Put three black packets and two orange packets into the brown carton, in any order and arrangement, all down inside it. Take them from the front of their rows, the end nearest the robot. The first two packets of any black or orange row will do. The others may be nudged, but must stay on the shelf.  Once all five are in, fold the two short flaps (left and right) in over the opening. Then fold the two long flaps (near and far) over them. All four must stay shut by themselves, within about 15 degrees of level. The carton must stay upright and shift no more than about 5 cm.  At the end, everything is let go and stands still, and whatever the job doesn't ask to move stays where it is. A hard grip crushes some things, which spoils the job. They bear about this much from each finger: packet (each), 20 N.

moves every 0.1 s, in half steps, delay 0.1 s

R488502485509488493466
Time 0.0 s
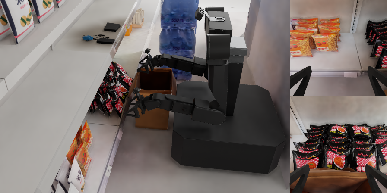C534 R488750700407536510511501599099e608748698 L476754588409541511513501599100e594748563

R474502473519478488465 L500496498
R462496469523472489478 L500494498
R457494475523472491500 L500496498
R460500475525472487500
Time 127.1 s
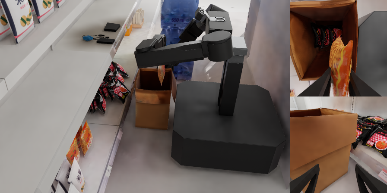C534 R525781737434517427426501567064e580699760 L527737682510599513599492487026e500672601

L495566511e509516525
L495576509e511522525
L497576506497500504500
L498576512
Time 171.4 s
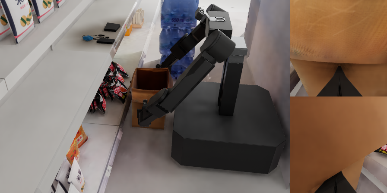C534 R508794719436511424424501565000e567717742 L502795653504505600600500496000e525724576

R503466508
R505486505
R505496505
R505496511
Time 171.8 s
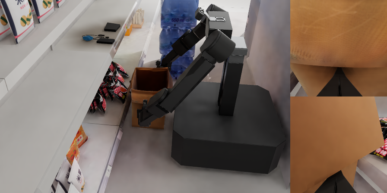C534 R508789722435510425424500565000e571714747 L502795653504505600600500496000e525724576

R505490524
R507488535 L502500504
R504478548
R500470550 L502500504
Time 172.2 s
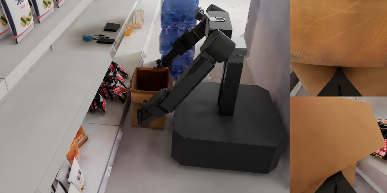C534 R509786725435508424424502565000e572712749 L502795652504505600600500496000e525724576

R500460546 L503500508
R499450538 L501500510
R497440525 L502498514
R492434517 L505494520
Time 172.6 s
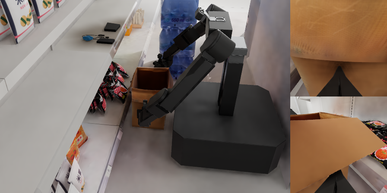C534 R511778735435512425424502565000e576704755 L502795652504506600600500496000e525724575

R491428511 L504484518
R493428507 L502472514
R496426497 L499464504
R498428486e544462527 L496454499
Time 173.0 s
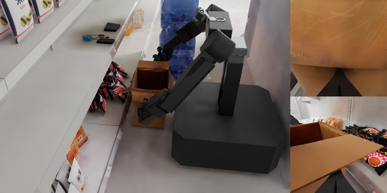C534 R510765738435511425425501566000e582695762 L503793655504507600600500496000e525724573

R501434476504496498500e546460526 L496462499
R504444471509498491500 L496476497
R505450459512498486500 L494482499
R504448449515496488500 L493484493
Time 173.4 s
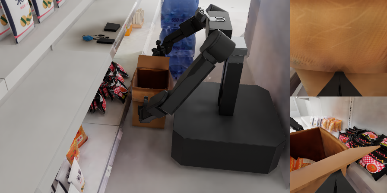C534 R508753734435520427425501567000e589686767 L504790654505507600600500495000e525723568

R506460433514494486500 L492482485
R503468425512496486500 L487482477
R502482421512496486500 L487478473
R500490419512496486500 L486474472
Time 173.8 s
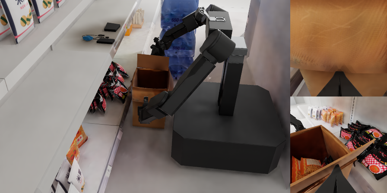C534 R507748722439537430425501566000e592680769 L503789650505507600600500495000e525722564

R496502424512496486500 L486468470
R496510424513496488500 L488466467
R491522429513496488500 L488460467
R494534422510494487500 L488456469
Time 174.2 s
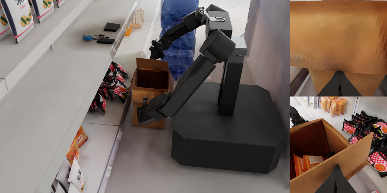C534 R507750712443552436425499566000e591682768 L502785643504507600600500496000e525719556

R494544436508496487500 L488448471
R495546448508498487500 L489442475
R495546464507500491500 L492434481
R496540470 L494432485
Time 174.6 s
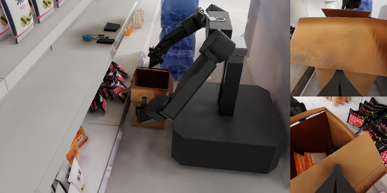C534 R506757704448561440425501566000e587687766 L501778638504508600600499496000e525715548

R498536484 L499428494
R501538494e496528488 L500426500
R502534504e501522492 L501420508e511482462
R502524502 L502418514e512484464
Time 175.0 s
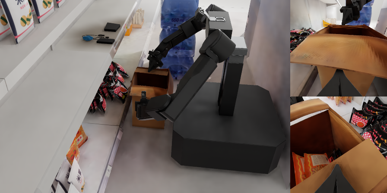C534 R505761700448560439424500565000e585691765 L500765636504508600600500496000e526709539

R502520504 L502426518496500501500
R501518504 L508444517484502502500
R501518504 L506438530482502504500
R501518504 L503436542482500502500
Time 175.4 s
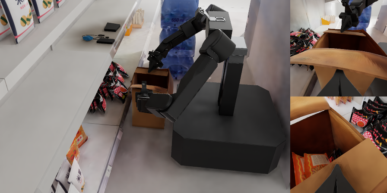C534 R505762701448560439424500565000e586692764 L500755641504519598600499496000e525705535

R502514502 L511444555482502502500
R504510499 L514456561480502503500
R502506500 L515470571480502503500
L523476586484506502500
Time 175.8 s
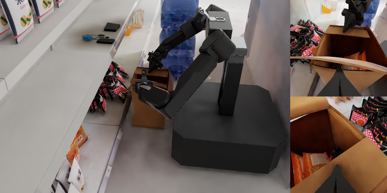C534 R505763701448561440424501565000e585693764 L500749648501535594600500499000e522702537

L527494585484506500500
L524510580480506501500e479522569
L521524568478504499500e483524569
L512530563482500498500
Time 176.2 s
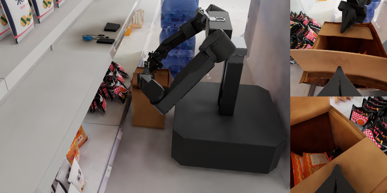C534 R505763701448561440424501565000e585693764 L504750664503551586600501495000e517705548

L505524538490500497500
L497536523488500498500
L490544515484496500500
L495542521486498500500
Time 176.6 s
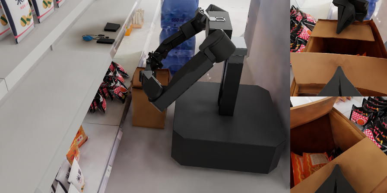C534 R505763701448561440424501565000e585693764 L505754670503558581600501496000e515707556

L502526518492500499500
L495526509
L493528505
L493532507
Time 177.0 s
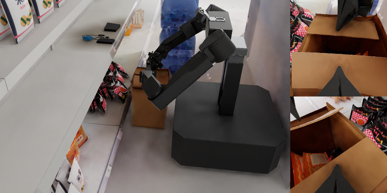C534 R505763701448561440424501565000e585693764 L505757672503560580600501495000e514707559

L499530508
L499526506
L501528504
L502532504
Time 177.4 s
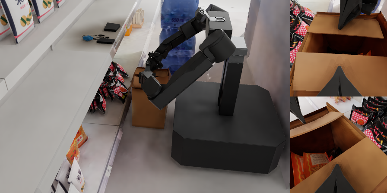C534 R505763701448561440424501565000e585693764 L504759672503560580600502495000e514708561

L504532503
L504528501
L504522501
L502520502
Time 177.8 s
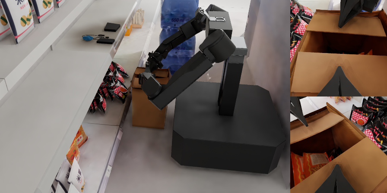C534 R505763701448561440424501565000e585693764 L504760673503560580600501496000e515708561

L504520501
L504520501
L504514501
L502506502
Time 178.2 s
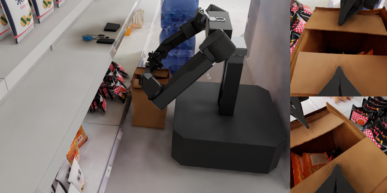C534 R505763701448561440424501565000e585693764 L505763673503561579600501496000e515709562

hold
hold
hold
R500474502 L500476498
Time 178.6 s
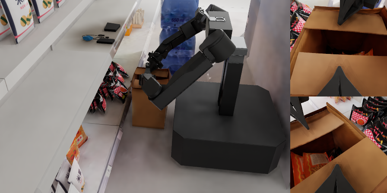C534 R505763701448561440424501565000e586692764 L505763673503561579600501496000e515709562

R503450506498500502500 L501450494502500500500
R509446525487498512500 L498446472518500500500
R515456553482498520500 L496448450530502500500
R522486580482502518500 L483484413528496500500
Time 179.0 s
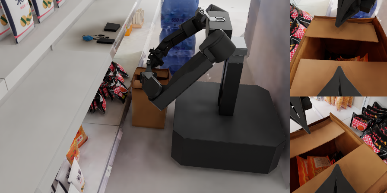C534 R506756702446553434423501564000e588689766 L506757672505555584600500494000e516709559

R532510591482506514500 L489498411530496500500
R519514572491506507500 L500502439520498497500
R517508570491504509500 L495496444520498497500
R517496572480502519500 L488486437530498500500
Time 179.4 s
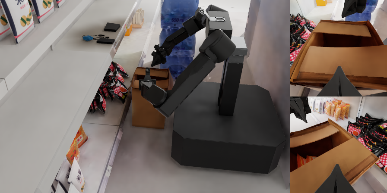C534 R510754714441533427422501563000e592686767 L507754660507533594600500493000e522709545

R517510568489506507500 L483504434516494500500
R518518574493508507500 L478518422514492498500e534504451
R522502574482504516500 L484500425528496498500
R519534570485506512500 L481524428524492497500
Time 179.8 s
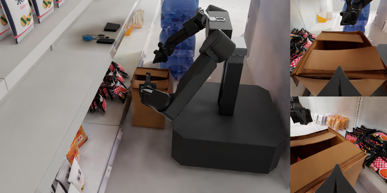C534 R514754724438519424422500563000e593687767 L507753651508516598600501492000e525710540

R513560553489506507500 L477552432514492498500
R505574511492504503500 L481568464508494497500
R502584498 L486578488
R501572496 L495572507
